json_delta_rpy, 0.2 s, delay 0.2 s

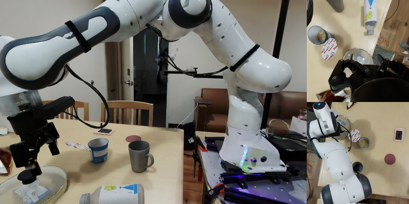R 618 262 131, -20 -7 -98, -23 97 -3, 89. Camera 255 610 416, 15 -96 -23, -99 -16 2

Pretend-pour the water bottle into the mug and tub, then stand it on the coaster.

{"arm": {"position": {"x": -25.8, "y": 1.5, "z": -6.5}, "rotation": {"roll": -0.6, "pitch": 2.6, "yaw": 0.3}}}
